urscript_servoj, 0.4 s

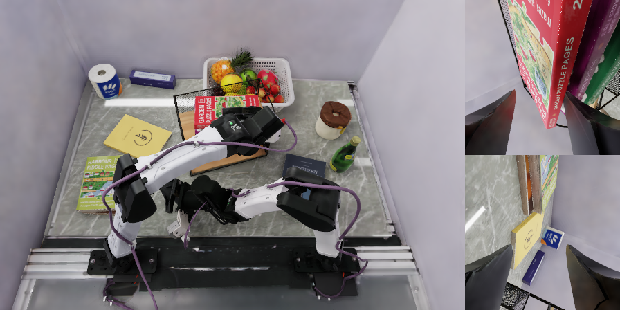R joints 69 112 54 33 -12 -100, 191 183 119, 13 91 -38, -3 39 92, 64. L joints -61 114 115 -59 -48 42, 342 -4 285, 82 6 -57, -57 -2 -82, 58. Camera -187 9 973, 51 -3 -86, -2 -100 3
servoj([1.1962, 1.9478, 0.9395, 0.5816, -0.2114, -1.7424]) # right
rq_move(73) # right
servoj([-1.0607, 1.9936, 2.0017, -1.0238, -0.8355, 0.7309]) # left
rq_move(92) # left

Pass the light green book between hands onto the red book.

rq_move(72) # right
servoj([-1.0124, 1.8300, 1.8997, -1.3311, -0.6549, 0.5924]) # left
